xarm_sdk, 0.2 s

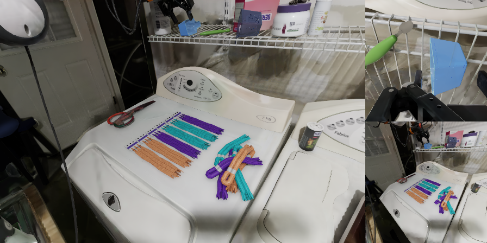R 837 77 365, 48 -9 -87, -12 98 -17, 76. Camera 194 -488 446, 59 58 -57, 66 -75 -8
arm.set_servo_cartesian([836.7, 77.1, 364.8, -169.1, 27.5, -168.2])
arm.set_gripper_position(735)

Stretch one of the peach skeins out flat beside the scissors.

arm.set_servo_cartesian([796.2, 71.9, 390.0, -169.4, 27.9, -168.2])
arm.set_gripper_position(738)
